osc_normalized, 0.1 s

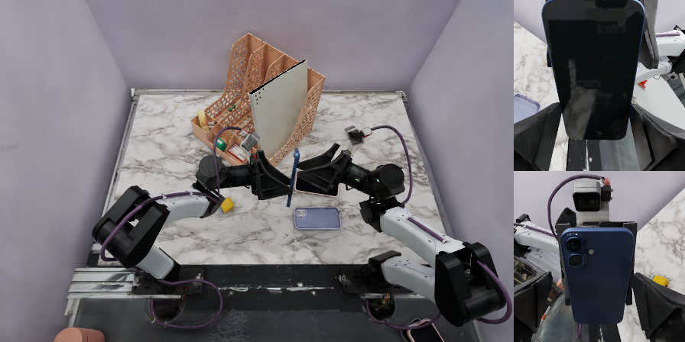R 224 -71 292, 35 91 22, 70 -10 -71, 84. L 199 -33 253, 4 -99 16, -70 9 71, 72. Camera -168 52 958, 50 -1 -87, 0 -100 1

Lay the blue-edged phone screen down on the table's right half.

[0.000, 0.000, 0.000, 0.000, 0.000, 0.000, -1.00, 0.000, 0.000, 0.000, 0.000, 0.000, 0.000, -0.34]
